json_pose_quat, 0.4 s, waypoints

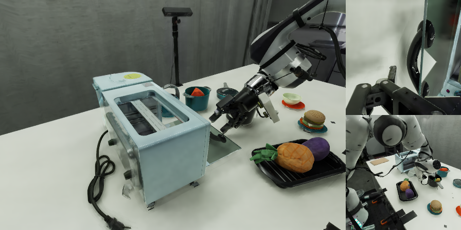R 645 111 57, 24 73 -64, 7 64 76, 83. Camera 283 560 445, 70 -50 -52, -59 -81 -2
{"arm": {"position": [0.645, 0.111, 0.057], "rotation": [0.093, 0.082, 0.901, 0.416], "gripper": 0.083}}

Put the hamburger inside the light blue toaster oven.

{"arm": {"position": [0.612, 0.022, 0.201], "rotation": [-0.020, 0.263, 0.867, 0.422]}}
